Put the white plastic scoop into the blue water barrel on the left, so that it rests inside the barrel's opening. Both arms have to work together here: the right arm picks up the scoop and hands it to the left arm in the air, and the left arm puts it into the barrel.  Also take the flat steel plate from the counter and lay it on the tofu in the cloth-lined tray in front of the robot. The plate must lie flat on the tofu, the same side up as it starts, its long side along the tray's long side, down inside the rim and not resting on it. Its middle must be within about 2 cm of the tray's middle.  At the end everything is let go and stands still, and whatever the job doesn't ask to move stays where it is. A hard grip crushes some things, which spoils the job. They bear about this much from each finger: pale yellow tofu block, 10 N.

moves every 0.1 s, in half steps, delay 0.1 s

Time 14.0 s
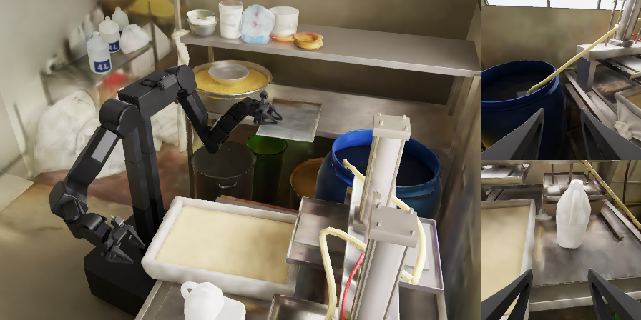C535 R422761487585538465462500408066e336757564 L548739661581514444443500418042e474793723

B521502496
B521501496
B521501496
B521501495
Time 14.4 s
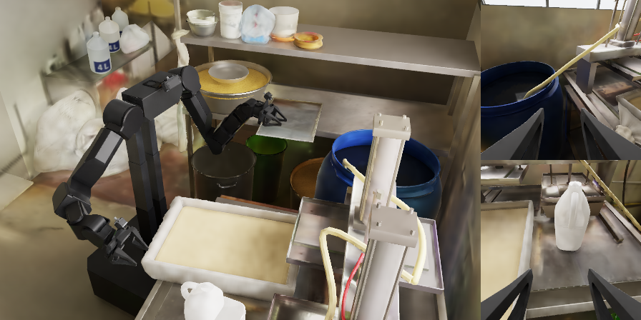C535 R425761485585538464461500408066e339757562 L552739658581514443442500418042e479793720

B521501495
B521501496
B521501496
B521502496
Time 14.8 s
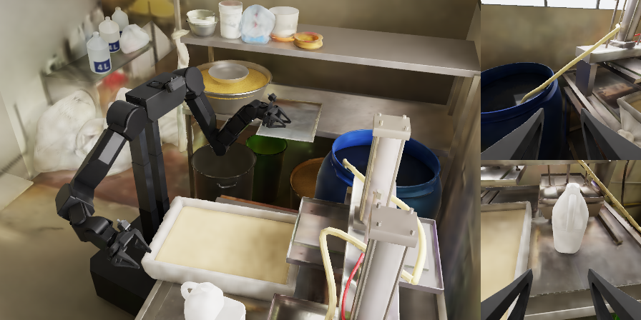C535 R428761483585538463460500408066e343757560 L557739654580514442442500419042e484793717

B521502496
B521502496
B521502496
B521501496
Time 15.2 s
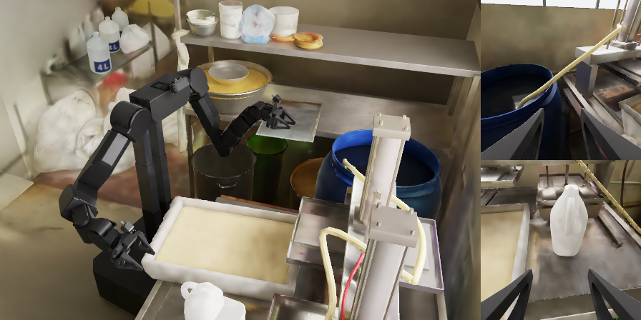C535 R430761481585538463460500408066e346757559 L560739651580514442441500419042e488793715

B521501496
B521501496
B521501496
B521501496
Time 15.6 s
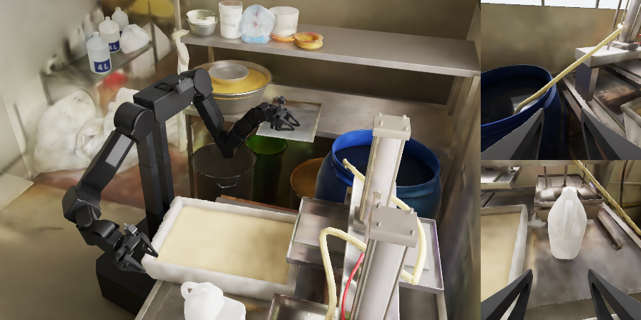C535 R433761478584538462459500409066e350757557 L565739648579514441440500420042e493793712

B521502495
B521502496
B521502495
B521501495
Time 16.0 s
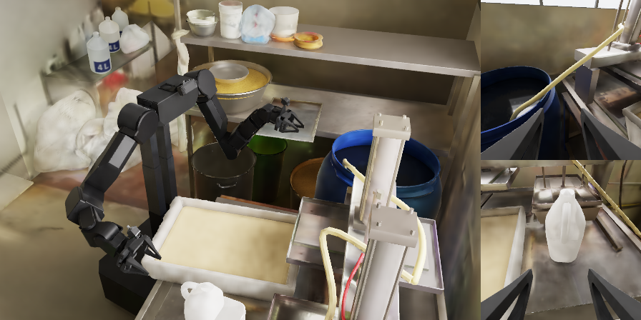C535 R436761475584538461458500409066e353757555 L569739644579514440440500420042e498793708

B521501496
B516501497
B511500498
B506500499
